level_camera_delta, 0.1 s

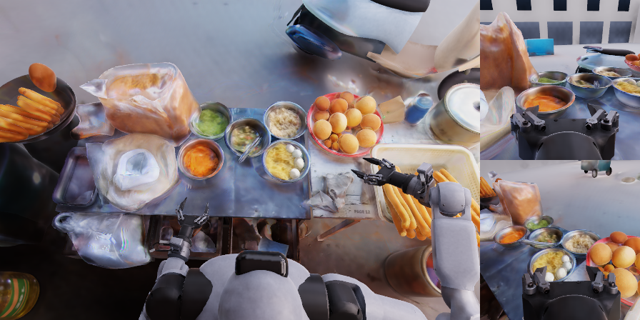R 444 935 433, -59 51 62, 74 5 67, 74. L -177 1097 346, 19 24 95, 98 0 -20, 90. Camera 1264, 0 90 44, 100 0 0

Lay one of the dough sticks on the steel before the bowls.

R538495512487491496493 L493495481500500500500
